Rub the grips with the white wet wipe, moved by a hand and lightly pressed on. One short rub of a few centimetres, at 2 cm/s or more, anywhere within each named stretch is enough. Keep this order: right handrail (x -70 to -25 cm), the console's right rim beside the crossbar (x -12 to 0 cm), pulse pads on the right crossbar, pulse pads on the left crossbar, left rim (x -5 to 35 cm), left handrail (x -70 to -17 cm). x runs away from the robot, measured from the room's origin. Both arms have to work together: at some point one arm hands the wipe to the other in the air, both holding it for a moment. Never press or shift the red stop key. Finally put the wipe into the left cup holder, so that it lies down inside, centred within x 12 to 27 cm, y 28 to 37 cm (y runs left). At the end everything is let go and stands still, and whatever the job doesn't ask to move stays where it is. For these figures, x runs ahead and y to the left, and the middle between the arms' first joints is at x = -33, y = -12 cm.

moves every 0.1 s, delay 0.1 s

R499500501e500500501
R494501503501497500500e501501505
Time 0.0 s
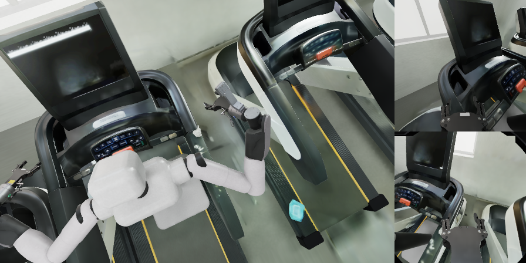C574 R515722354442558557570500572070e560732254 L289755283511558581599497488070e346736182

R487504506502493499500e502502510
R480505509503490499500e503503516
R474506511504487499500e503503521
R468508512506485498500e503503525
R462509511507482497500e503502529
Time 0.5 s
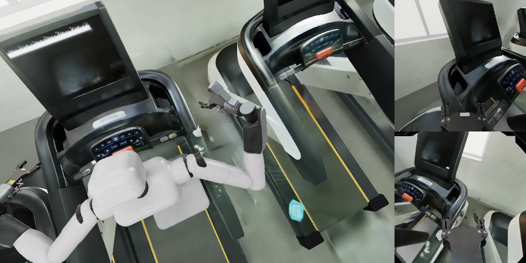C574 R502725359432556547552492585070e562732264 L289755283511558581599497488070e346736182

R457510510507480497500e503501533
R453511508508478496500e502498536
R450513505509476495500e502495538
R449515501509475494500e500492540
R450518498510474492500e499488540
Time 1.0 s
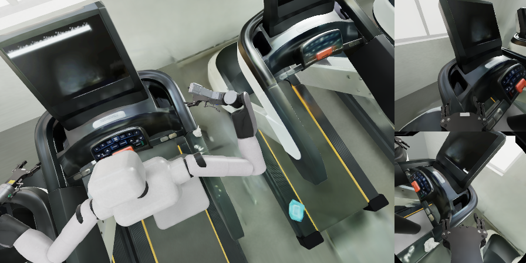C574 R481731362422556528518477596070e563730279 L289755283511558581599497488070e346736182

R452521494511473491500e498484540
R457524489510473490500e497480538
R464527487510473489500e496476535
R472530485510473489500e495473533
R481532484509474488500e494470529
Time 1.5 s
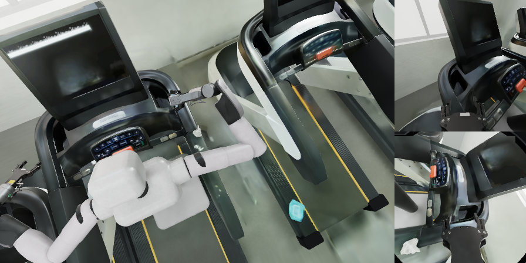C574 R460746355427569500462460583070e561719297 L289755283511558581599497488070e346736182

R491534485508476486500e493468526
R502534487508477486500e493465521
R512534488507478486500e493466516
R521535488505480485500e492465513
R530530491504482485500e492462508
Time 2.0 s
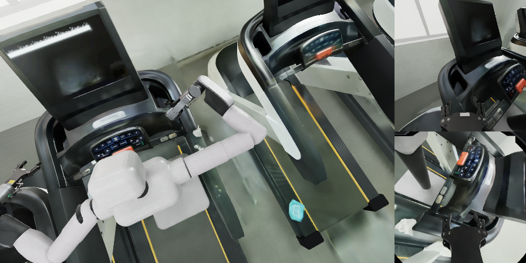C574 R464764348449584483424466556070e558703306 L289755283511558581599497488070e346736182

R537522497505483486500e493462504
R540519499504486486500e493466501
R542516498502488487500e493470498
R542512498501490489500e494473496
R540508498501492490500e495476495
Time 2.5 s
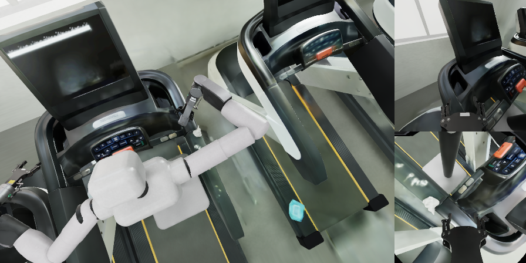C574 R482772345471593477409481536070e555690307 L289755283511558581599497488070e346736182

R535505499501494491500e496480494
R528502499500496493500e496484495
R521501500500497495500e497489496
R514500500500498497500e499493497
R506500501e500497498
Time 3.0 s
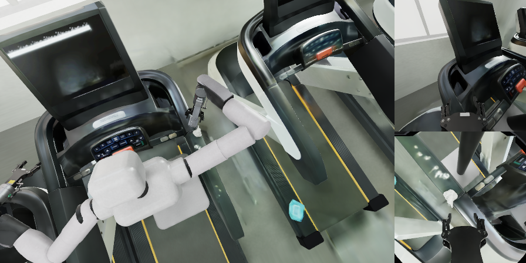C574 R495774344483595475405491528070e553683305 L289755283511558581599497488070e346736182

R502500501
hold
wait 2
R502500497500496501500
R504499493500491501500
R505499487499487501500e498492497
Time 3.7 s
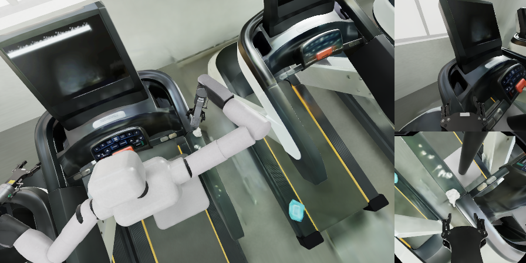C574 R496774343485595474403490520070e554682304 L289755283511558581599497488070e346736182

R506499481499485502500e498490495
R509502476499484502500
R509503474498483502500
R505510476498483502500
R502517478499484502500
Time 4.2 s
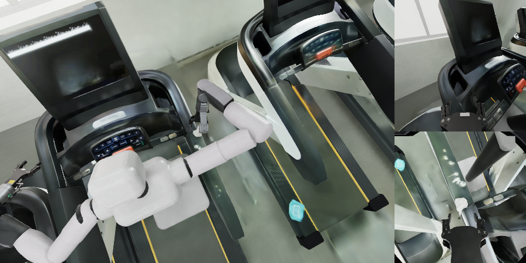C574 R501776333491595469401488493070e554682302 L289755283511558581599497488070e346736182

R498520482498486503500
R496520486498488504500e503516506
R496516491499494502500e501508505
R497512492
R498506496
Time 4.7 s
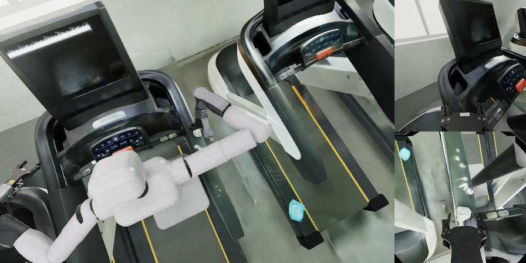C574 R500784328494594466403486478070e556688303 L289755283511558581599497488070e346736182

R498502497
R499500498
R499500498
R499500499
R499500500
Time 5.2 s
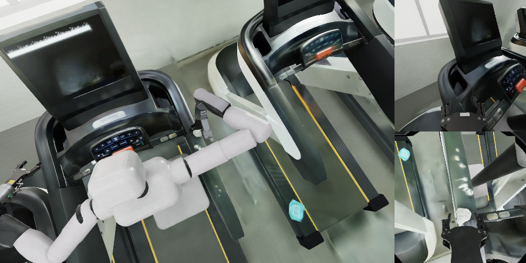C574 R500785327493594466404485478070e557689303 L289755283511558581599497488070e346736182

hold
R499500499500500501460
R499500499500500500460
R500500500500500500460
R500500500500500500461
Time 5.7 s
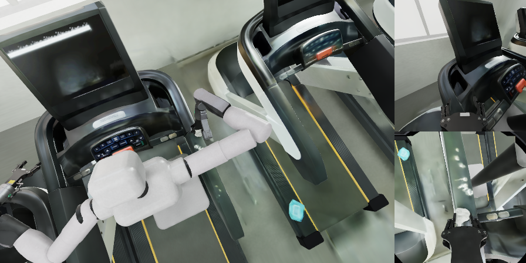C574 R500785327493594466404485478031e557689303 L289755283511558581599497488070e346736182

R500500500500500500470
R500500500500500500470
R500500500500500500470
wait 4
R499494499499501500490
R499487497497503500490
R503483490496504498490
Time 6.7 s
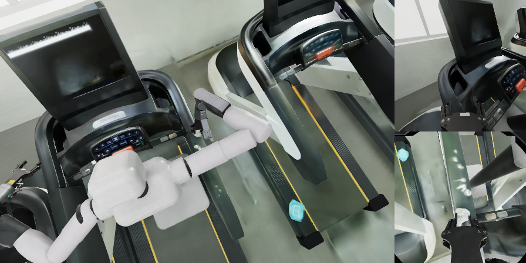C574 R499782325491593463403484481031e556685302 L289755283511558581599497488070e346736182

R506484483495505497490
R508489473493506497490
R511493468491506496490
R514497464490506495490
R515499462490507495490e501492487
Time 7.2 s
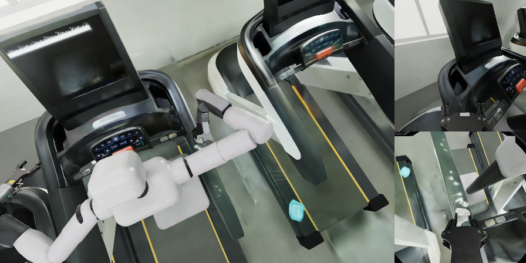C574 R503778312492588452401487492031e553676299 L289755283511558581599497488070e346736182

R514501460490507496490e504496486
R513502461490507496490
R514504461490507495490
R514505462490507495490
R512507465491506496490e505504493
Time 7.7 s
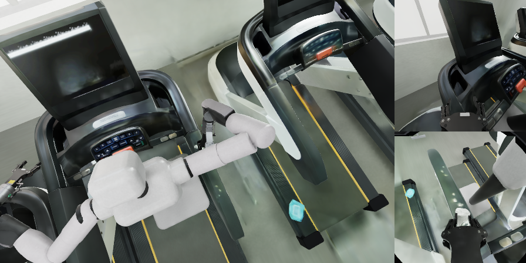C574 R510779293492578438400495506031e553673294 L289755283511558581599497488070e346736182

R511509468492506497490e507509494
R505513475494505498490
R503515480495505498490
R501513486497503499490
R501510491
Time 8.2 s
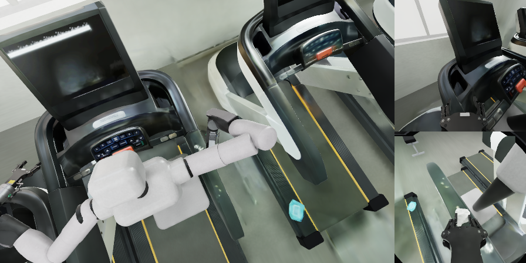C574 R512785282489573432401499515031e555676293 L289755283511558581599497488070e346736182

R501507495
R501504496
R501504496
R501505496
R501504496
R501504496
R501504496
R501504496
R501504496
R501504496
R501504496
R501504496
R501504496
R498503503 L500500500500500500477
R495501511 L500500500500500500477
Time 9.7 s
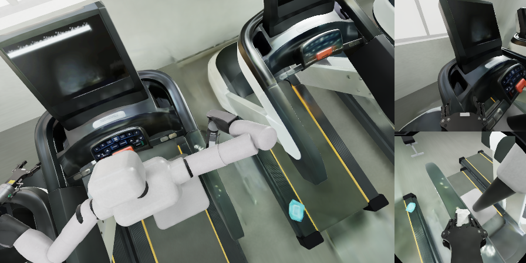C574 R512786282490572431401500514031e556678295 L289755283511558581599497488057e346735182

R492501517 L500500500500500500485
R490501522 Le499486494
R491502523 Le499483492
R491502524 L500503498
R491502524
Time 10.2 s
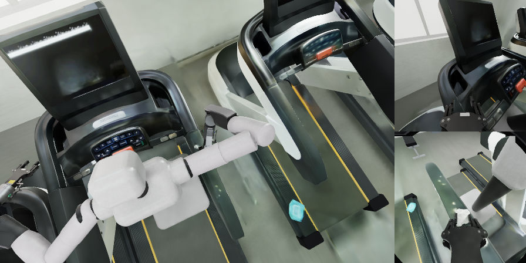C574 R509785289490571430401500514031e556682299 L289755283511558580599497488048e345732181

R491502524
R492498523e493500514 Le499486495
R492493522e489491514 Le499484494
R487489536504510498490 L500503499
R481488549505518497490
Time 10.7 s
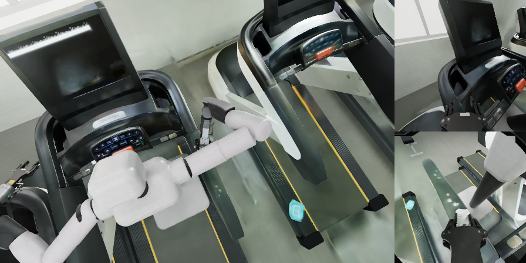C574 R502782304484574434403500524031e554684305 L289755283511558581599497488048e345728179

R478493564508523496490
R475499567508525496490e491497514
R476506558507523498490e490501517 Le499488496
R483513549506519497490 Le499487496
R489514530502510498490 L500502499
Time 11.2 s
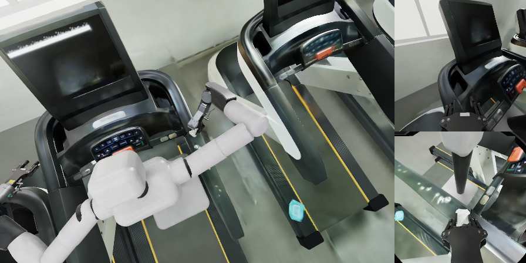C574 R491783333466582454419500558031e551685310 L289755283511558581599497488048e345727179

R493512517
R494508513
R493504517e487498516
R492502520e484495517
R493502520 Le499490498
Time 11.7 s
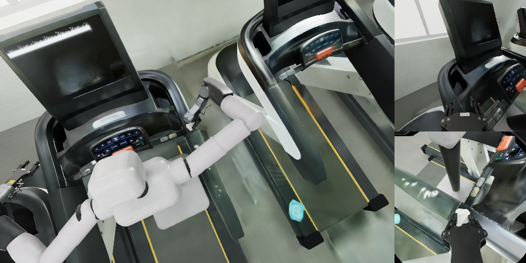C574 R487785340466582453419500559031e547688317 L289755283512558581599497488048e345725178

R493502520 Le499489497
R493502521 L500502498
R492502521
R492502521e489506513
R495497516e496506506
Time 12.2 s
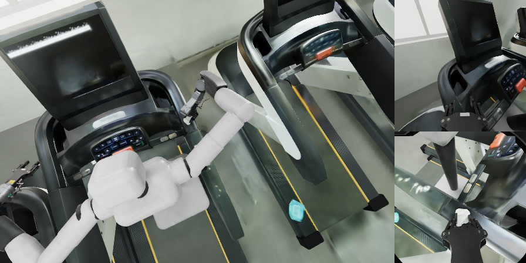C574 R483785350467582453419500559031e541686323 L289755283512558581599497488048e345723178

R497491511
R486489492501504502490
R473489479503506504490 Le499492499
R460493463503508507490 Le499491499
R452497457503510508490
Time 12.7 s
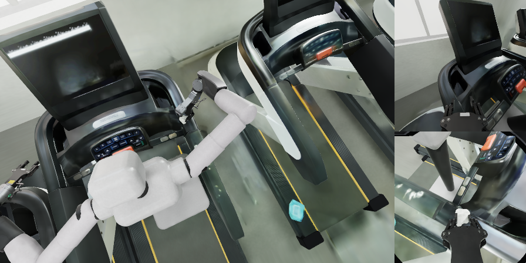C574 R471782342458582461427494568031e546690319 L289755283511558581599497488048e345722178

R447502452502510509490
R446504451503510509490e519524485
R451510453502510507490e511521493
R453513455502509508490
R470520467501506505490
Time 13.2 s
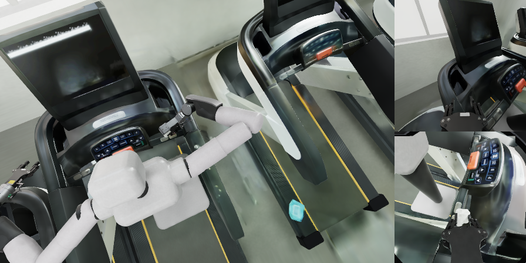C574 R447786325441577476442481579031e552696314 L289755283512558581599497488048e345721177

R485524475499504503490
R497521489 L505499502500500499500
R504516493 L510499504500501497500
R512509503 L522497507500502494500
R519507508e517517481 L532497509500502492500
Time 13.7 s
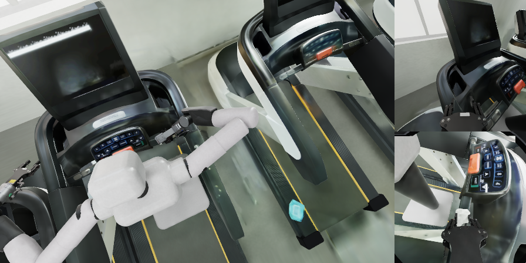C574 R446793319437574477445479581031e552701314 L295754285516557581599491487048e346721177

R523508511e522523475 L543495514501502490500
R523508513 L550495516501503487500
R523508514 L558495520501504485500
R523508515 L562495523501504484500
R522508516500503499490e512546462 L568496526501505483500
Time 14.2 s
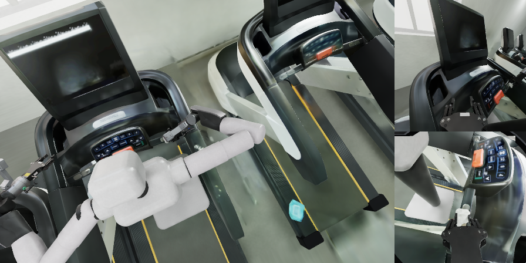C574 R455795322438574475444479580031e560714301 L322751295533549580592466482048e347723176

R522508516501503499490 L570496527501505483500
R515491512502503500490 L572497529501505482500
R507474507502504502490 L573498531501505481500
R487450507503504507490 L573500532501505482500
R474437509504504508490 L571501533501505482500
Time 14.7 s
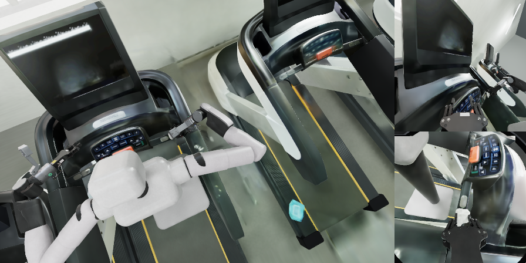C574 R457783327433572481450475583031e561721294 L357750311552533579575438476048e342723182

R454435515506503509490e497480529 L568502532501506483500
R438438518507503510490 L565504531501506484500
R430453518508503508490 L558505528500505485500e464470544
R426464518508502507490 L553508525499505487500e462453560
R431481515507501504490 L544507521500504490500
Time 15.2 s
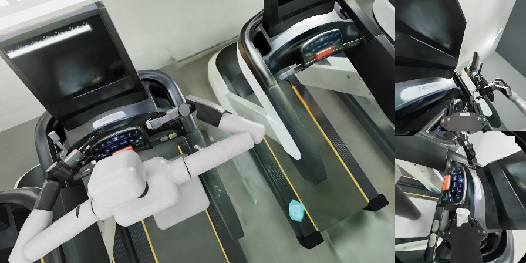C574 R424755338419558496465457583031e552702312 L384749327563514577554421470048e329712200

R432491513506501503490 L540511516498505491500
R448498505503500502490e454486537 L527510510498504494500e488469554
R463501502502500502490e471505525 L518508506499503497500e494481538
R481502501 L508504503
R494503498 L504501501
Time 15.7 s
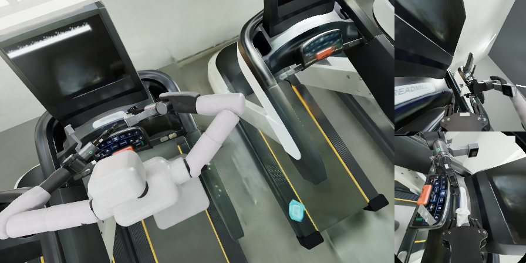C574 R404753341416555500468451581031e534685328 L394752331567509574546417469048e323700220

R499501500
hold
hold
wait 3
L505501505
L509501510
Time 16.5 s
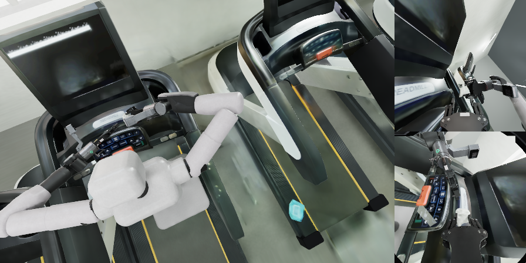C574 R404753341417555500468452581031e533686329 L395752332567509574546417469048e322699223

L515503514
L516504517e499506524
L518504516e499510522
L517503516
L514503513
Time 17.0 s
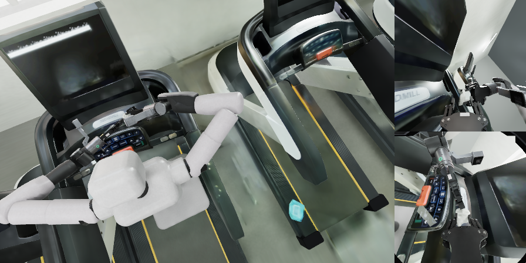C574 R404753341417555500468452581031e533686329 L403753340567509574546417469048e322700234

L510503510
L504502505e500507503
L501501501e499507497
hold
hold
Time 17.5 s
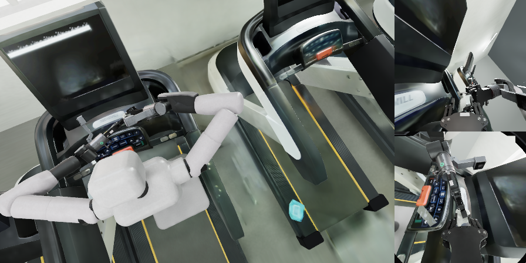C574 R404753341417555500468452581031e533686329 L405753342567509574546417469048e322702238

L500500500500500500460
L500500500500500500460
L500500500500500500464
L500500500500500500483
L500500500500500500486
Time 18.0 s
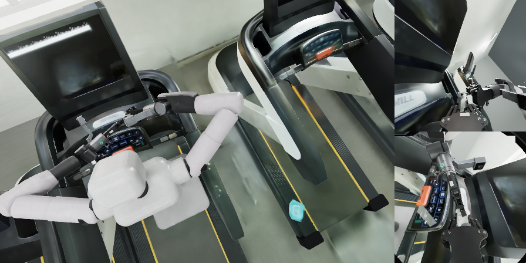C574 R404753341416555500468452581031e533686329 L405753342567509574546417469015e322702238

L500500500500500500486
L500500500500500500486
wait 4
R501500500500500500532
R500500500500500500532
R500500500500500500528
R500500498499499500509
R500500498
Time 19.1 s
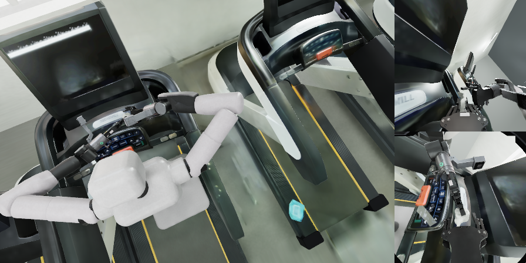C574 R404753341417555500468452582062e534686329 L405753342567509574546417469015e322702237

hold
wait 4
R506495500 L496500496500501502490
R513491500 L492499491500502505490
R519485502 L482500482501505510490
R523482502e532520480 L474500475503507514490
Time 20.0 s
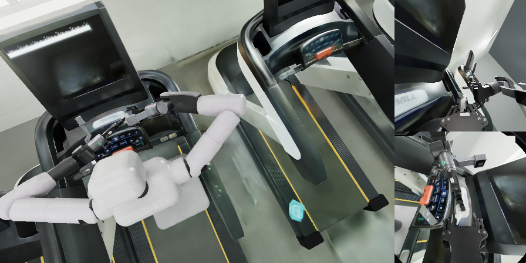C574 R409751341417556498467453582062e538688326 L402753338570514570551421465014e323702229

R523481502e532524479 L463500469504508518490
R522480502 L457500463504509521490
R516485501 L450501458505510524490
R511487502 L446502455506511526490
R505494501 L441505453506511528490
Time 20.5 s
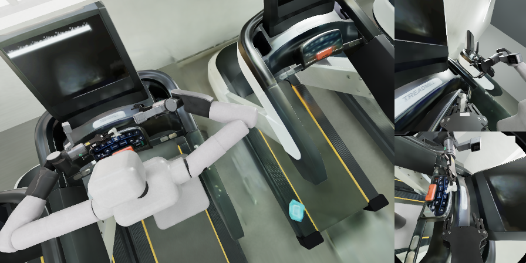C574 R418744341417555499467453582062e549695318 L382757316573540555568449447014e328710202

R502496501 L440506452507512529490
L440511450507512529490
L441516447506513530490
L445521447505513529490
L448524448505513529490
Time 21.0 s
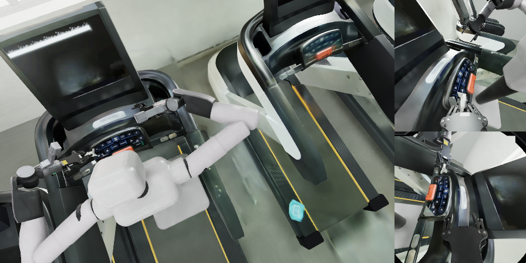C574 R419744342417555499468453582062e550696317 L353765290555571545566497425014e341723182

L454530452504512527490e525485472
L459535453503511525490
L471538462502510521490
L480539470502508519490
L494535482502507514490e517494487
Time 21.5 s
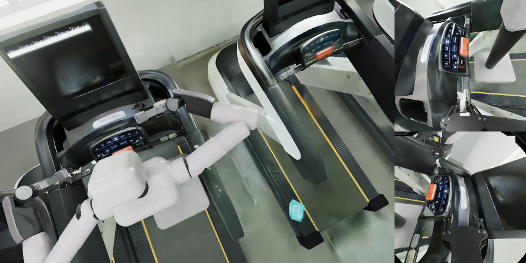C574 R419743341417555499468452582062e550696317 L333781270527586542542529414014e352722171

L504530491501505510490e512495491
L511521498500503505490
L516512503
L515508504
L515507504
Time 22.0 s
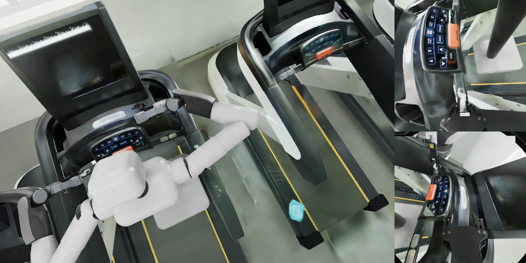C574 R419743341417555499468452582062e550696317 L336790270520588543535534413014e357721168

L517507505
L518508505
L506507499e501507501
L494507493e501507501
L484507491
